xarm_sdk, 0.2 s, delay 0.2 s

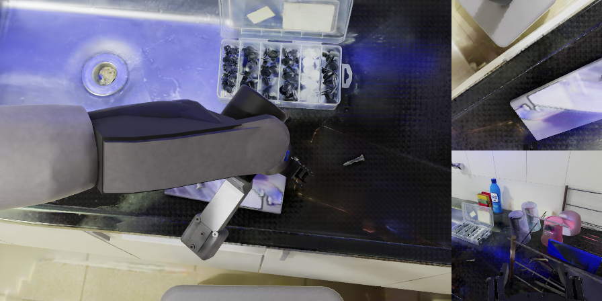R 258 -439 240, 90 33 -27, 34 -94 -1, 70. L 363 -50 36, 13 -25 -96, 62 77 -12, 4. Camera 157 9 861, 27 4 -96, 2 -100 -4
right.set_servo_cartesian([258.3, -439.3, 240.4, -177.3, -74.4, 17.5])
right.set_gripper_position(850)
left.set_servo_cartesian([363.4, -50.1, 36.4, -172.9, 14.7, 142.9])
left.set_gripper_position(48)

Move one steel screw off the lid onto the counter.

left.set_servo_cartesian([363.7, -63.8, 29.8, -174.7, 15.3, 124.7])
left.set_gripper_position(15)
